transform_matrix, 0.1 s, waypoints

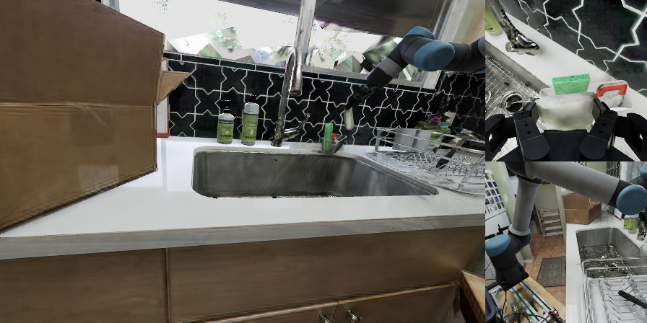R 566 -528 203, 53 -6 -85, -15 -99 -2, 63. Camera 484 432 215, 48 -81 -33, -84 -54 10
matrix: 0.836 -0.152 0.527 0.566 -0.140 -0.988 -0.064 -0.528 0.531 -0.020 -0.847 0.203; gripper: 0.063

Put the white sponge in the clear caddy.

matrix: 0.749 -0.061 0.659 0.596 -0.048 -0.998 -0.037 -0.541 0.661 -0.004 -0.751 0.144; gripper: 0.023
